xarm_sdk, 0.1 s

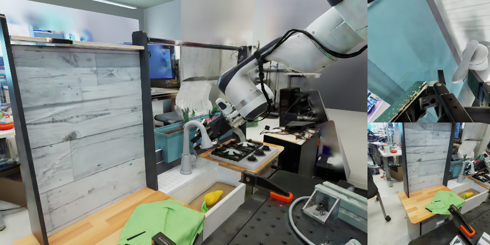R 702 -343 103, 64 41 -65, -76 40 -51, 34. Camera 147 306 409, 67 -70 -24, -72 -69 0
arm.set_servo_cartesian([701.6, -343.2, 102.6, -142.1, 34.7, -93.8])
arm.set_gripper_position(336)

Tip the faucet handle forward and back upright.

arm.set_servo_cartesian([699.3, -342.5, 102.2, -142.6, 34.7, -93.9])
arm.set_gripper_position(340)
